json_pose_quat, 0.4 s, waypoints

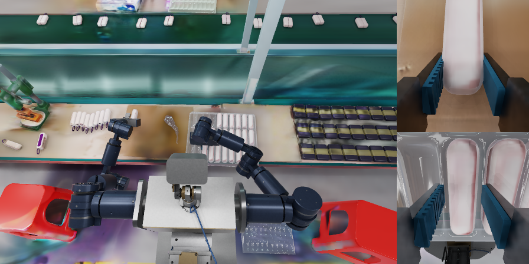R 387 -47 68, 0 0 -100, -4 -100 0, 32. L 584 427 41, 59 -1 -81, -1 -100 0, 28. Camera -129 -46 1243, 47 3 -88, 3 -100 -2
{"right": {"position": [0.387, -0.047, 0.068], "rotation": [0.000, 1.000, -0.018, -0.002], "gripper": 0.032}, "left": {"position": [0.584, 0.427, 0.041], "rotation": [0.004, 0.951, -0.005, 0.308], "gripper": 0.028}}

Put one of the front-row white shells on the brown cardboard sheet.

{"right": {"position": [0.386, -0.047, 0.068], "rotation": [0.003, 1.000, -0.022, 0.001], "gripper": 0.031}, "left": {"position": [0.582, 0.428, 0.028], "rotation": [0.002, 0.952, -0.006, 0.306], "gripper": 0.012}}
